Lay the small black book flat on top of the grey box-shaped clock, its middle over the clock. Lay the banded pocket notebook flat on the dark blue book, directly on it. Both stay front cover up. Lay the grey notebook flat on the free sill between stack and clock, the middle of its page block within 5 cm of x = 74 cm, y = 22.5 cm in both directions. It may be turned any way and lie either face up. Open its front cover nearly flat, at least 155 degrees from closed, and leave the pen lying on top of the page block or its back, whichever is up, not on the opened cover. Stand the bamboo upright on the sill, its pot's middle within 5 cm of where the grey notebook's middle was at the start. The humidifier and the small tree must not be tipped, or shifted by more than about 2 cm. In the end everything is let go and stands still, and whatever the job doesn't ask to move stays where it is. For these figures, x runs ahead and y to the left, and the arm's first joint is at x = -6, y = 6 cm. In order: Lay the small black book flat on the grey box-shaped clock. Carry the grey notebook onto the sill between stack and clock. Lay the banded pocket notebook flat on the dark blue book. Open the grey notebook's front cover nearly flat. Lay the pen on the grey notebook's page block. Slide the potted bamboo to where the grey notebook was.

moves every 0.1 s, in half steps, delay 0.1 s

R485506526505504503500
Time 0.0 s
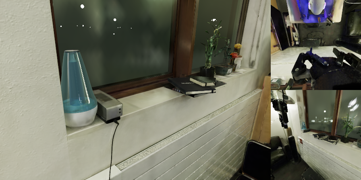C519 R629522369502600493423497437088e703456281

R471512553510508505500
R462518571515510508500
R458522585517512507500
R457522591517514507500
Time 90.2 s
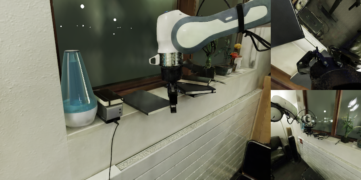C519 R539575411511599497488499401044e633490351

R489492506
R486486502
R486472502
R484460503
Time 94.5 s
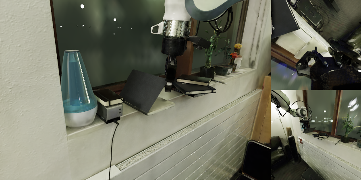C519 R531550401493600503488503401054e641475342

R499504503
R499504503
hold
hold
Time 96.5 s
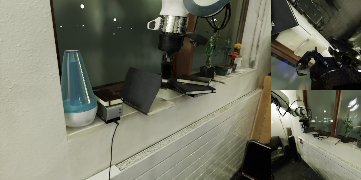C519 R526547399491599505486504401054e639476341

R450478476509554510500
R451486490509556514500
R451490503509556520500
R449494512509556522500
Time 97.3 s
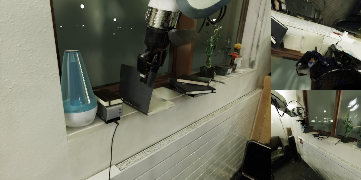C519 R512542396483597520440506421054e634477335

R471500507504530513500
R473500508502526514500
R473500508502524514500
R473500508502526514500
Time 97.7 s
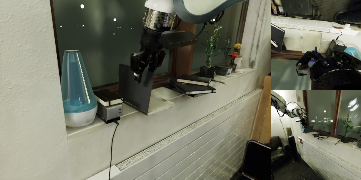C519 R508541396481595525428504431054e632478333

R471502509504526513500
R473502507504524513500
R477502505502518512500
R483504505501512508500
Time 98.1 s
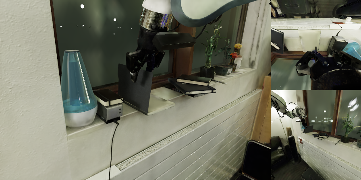C519 R506541396480594529421502438054e631479333

R487504506500508506500
R489504506500506506500
R491504505500506506500
R492504502500506506500
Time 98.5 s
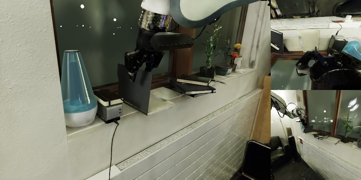C519 R505541397479593529421502439054e630479333

R494504502499504504500
R496504501
hold
hold
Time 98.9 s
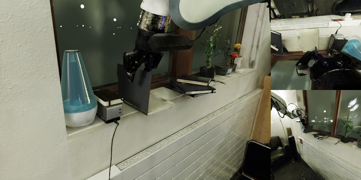C519 R504541397478593530419500441054e630479333

hold
hold
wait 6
R502498499500500500460
R502498499500500500460
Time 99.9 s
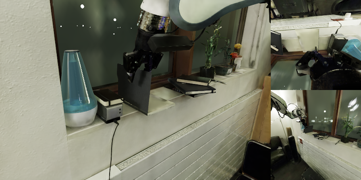C519 R504541397478593530419500441052e630479333

R502500499500500500460
R501500497500500500460
R501500497500500500469
R501500497500500500478
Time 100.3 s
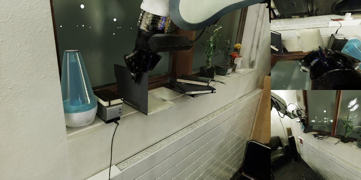C519 R504541397478593530419500441012e630479333

R501500497500500500488
hold
hold
hold
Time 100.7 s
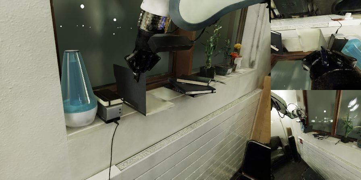C519 R504541398478593530419500441004e630479333

hold
hold
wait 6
R515496500
R525494500
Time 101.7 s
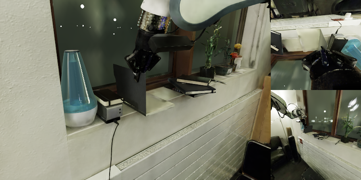C519 R504541397478593530419500441004e630479333

R542494514
R558494530
R563494541
R562494543
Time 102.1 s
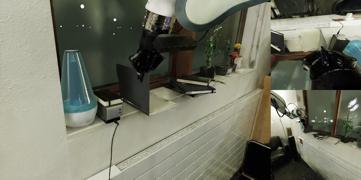C519 R509541400478593531419500442004e634476333

R554494538
R537494524
R529494518
R524494516
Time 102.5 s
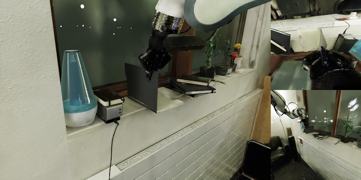C519 R515541404478593531418500443004e637473333

R524494517
R525494519
R524492522
R524492522
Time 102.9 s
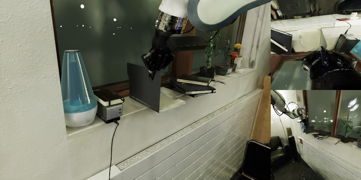C519 R518542406478593531418500443004e639471333

R522492522
R516492518
R512492513
R507492510
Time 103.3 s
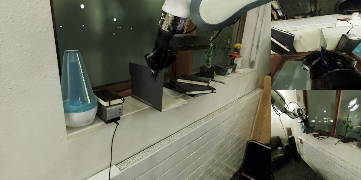C519 R520542407478593531418500443004e640471333

R507492508
R505492509
R505492509
R505492509
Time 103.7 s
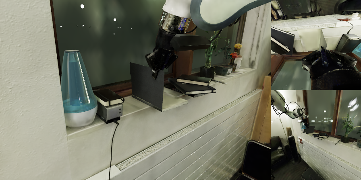C519 R520541408478593530419500442004e640470333

R502494506
R499494503
R498496501
hold
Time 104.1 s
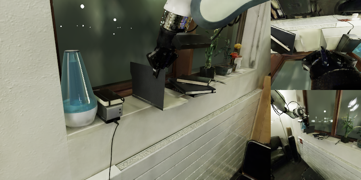C519 R521541409478593530419500441004e641470333

hold
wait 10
R489500493500502500536
R481500487500502500536
R473502481500502500534
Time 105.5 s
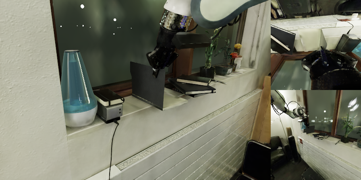C519 R520540408477593530420499441015e640470333

R471508480499502498524
R466516479499504498515
R460522481499506498506
R456530480499508498500
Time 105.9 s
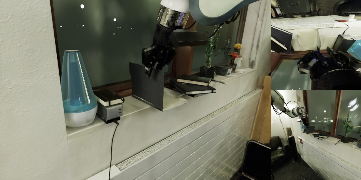C519 R516539403476593529421499439040e639471332

R452534480501508497500
R450538482501508497500
R451540484503506497500
R455542489503506497500
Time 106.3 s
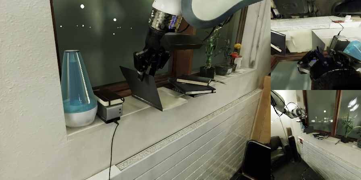C519 R509542397476593527421497439040e635474332

R460542494505508496500
R463542495505508496500
R466538498505508496500
R473532502505508496500
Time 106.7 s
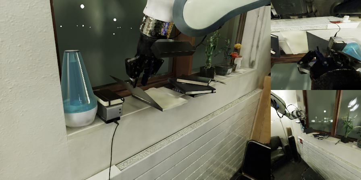C519 R503546393476593527421497439040e631478332

R478522505505508496500
R482516504506508498500
R487512506506508498500
R494498506505508496500
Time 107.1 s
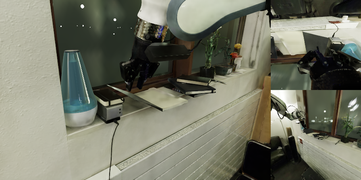C519 R501547392476593527421497439040e628480331

R497486505505506496500
R500488506505506496500
R501498508505506496500
R503508510505506496500
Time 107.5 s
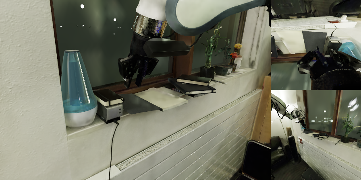C519 R500544391476593527420497439040e628480331

R504512511505506496500
R504514511505506496500
R504514511505506496500
R503512510503506497500
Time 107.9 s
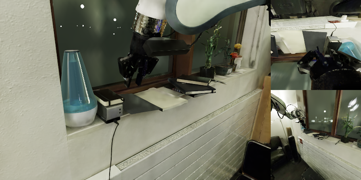C519 R500544391477593528420499440040e628480331

R500510506
R497506505
R497502503
hold
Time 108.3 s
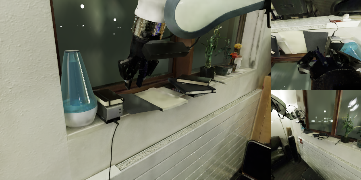C519 R500546392479593530419500442040e627481331

hold
hold
hold
hold
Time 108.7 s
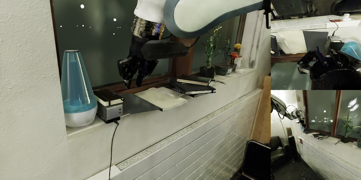C519 R500545392478593530419500442040e627481331

hold
R538474509
R575448518
R599440529501498502500
R615444533
R616456528501494502500
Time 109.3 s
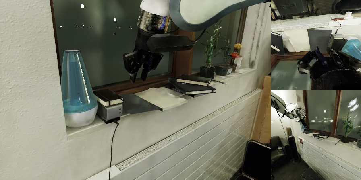C519 R508538398479592532418501443040e632476331

R612478528499494503500
R606496530499494504500
R603506533499492504500
R579508519499492504500
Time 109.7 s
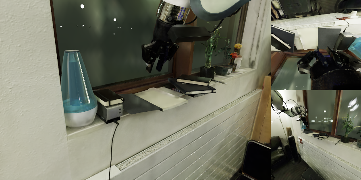C519 R521535407479592534418502443040e641469330

R579506519499492504500
R580504521500492506500
R587502529501492508500
R574500521500494506500
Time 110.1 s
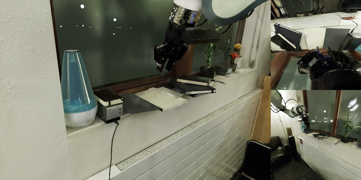C519 R530536413477591535418502443040e647465329

R577500524500494506500
R579500525502492506500
R586502532502492508500
R572502521502494506500
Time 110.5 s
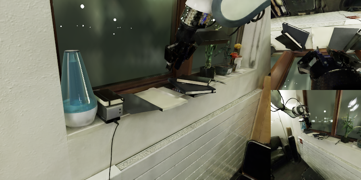C519 R540536421476590537418502442040e651462329

R574500523500494506500
R577500524501494508500
R584500532502492508500
R570500522502494508500
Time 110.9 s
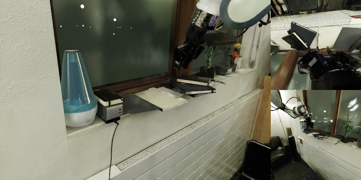C519 R549537428475589537419501442040e655460329

R572500523502494508500
R573498525502494508500
R582498533504492507500
R568498523504494507500
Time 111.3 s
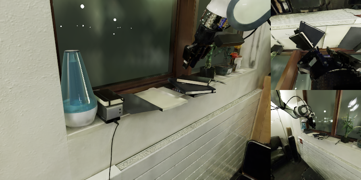C519 R558537435473588539419501441040e659459329

R571498526504494507500
R574500527504494507500
R582498533504494507500
R569498524504494507500
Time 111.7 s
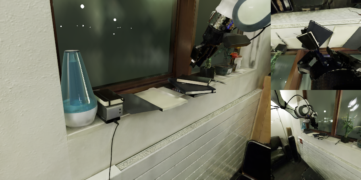C519 R568537442471587540420501440040e662458329

R569498526504494507500
R572498528504494507500
R580498535506494506500
R567496525506496506500
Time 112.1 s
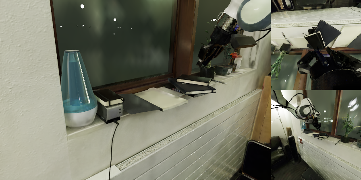C519 R576538448470586540420500440040e663458330

R570498528506496506500
R570500530506496506500
R578502536506496506500
R565500528506496505500
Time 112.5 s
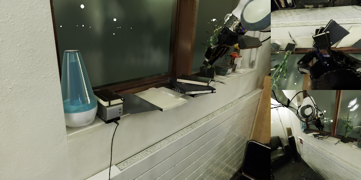C519 R586538456468585542421500439040e666458331

R565506532506496505500
R566510536506496506500
R573514546506496506500
R558514538506498505500
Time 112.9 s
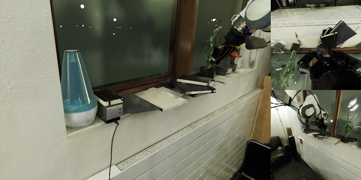C519 R596539462466584542421499438040e667458333

R559518542506498505500
R557520547506498505500
R564522557508498504500
R551516549508498504500
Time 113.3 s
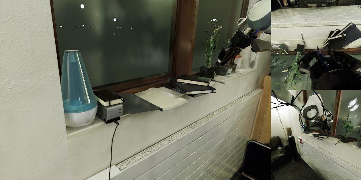C519 R605542468466584542421499438040e668459336

R551520555506498505500
R552524557506498505500
R555528562506498505500
R548524552505498503500
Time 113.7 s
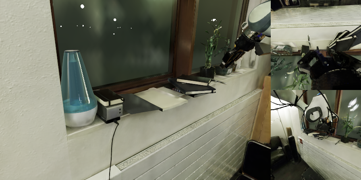C519 R613546475466583543421499438040e669461340

R543522549
R534518542
R529514537504498505500
R525512534
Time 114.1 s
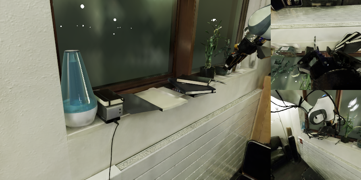C519 R619550481466583543421500438040e670464345

R524510528
R520508523
R517506520
R514504517
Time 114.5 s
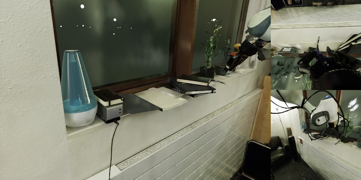C519 R622552485466583544421500438040e670465347

R514504517
R515504514
R512502511
R509500508
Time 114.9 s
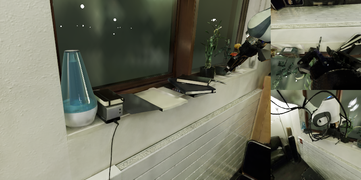C519 R624552486466583544421500438040e670466349

R506498505
R503498503
R503498501
R505498503
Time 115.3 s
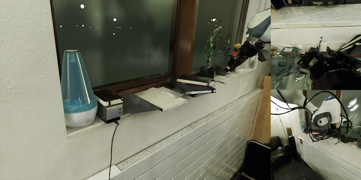C519 R624553487465583544422500438040e671467349

R504500501
hold
hold
hold
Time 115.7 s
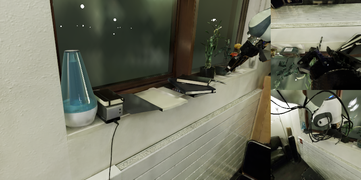C519 R625552487464582544422499437040e671467349

hold
hold
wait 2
R489522512
R479544526501502497500
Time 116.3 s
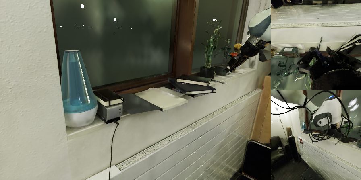C519 R624553487464582544422499437040e671467350

R469560535
R465562542502504499500
R467554542
R473542540
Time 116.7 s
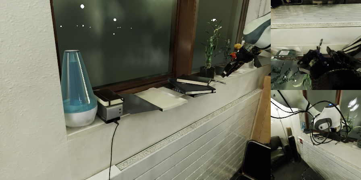C519 R621562490464583543422499437040e669471355

R479528534502506499500
R482520531502506499500
R487512525502506499500
R490510522
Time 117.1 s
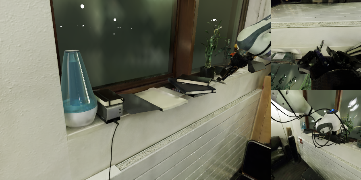C519 R618566493464583543422499437040e667475358

R491512519
R493512519
R493514519
R493512517
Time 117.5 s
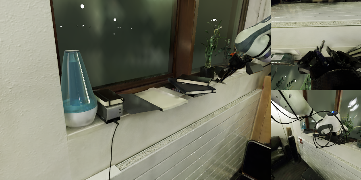C519 R617569494464582543422499437040e667477360

R494506514
R495502512
R497498511
R499496511
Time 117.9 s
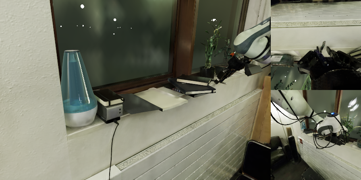C519 R617570495464582544422499438040e666478361

R499498509
R499500504
hold
hold
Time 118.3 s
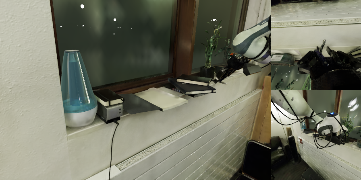C519 R616570496465582545421499439040e665479361

hold
hold
hold
hold
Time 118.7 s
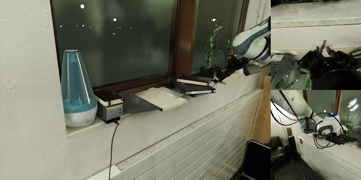C519 R616570496466582545421500439040e665479361

R500500500500500500461
R500500500500500500461
R500500500500500500463
R500500500500500500474
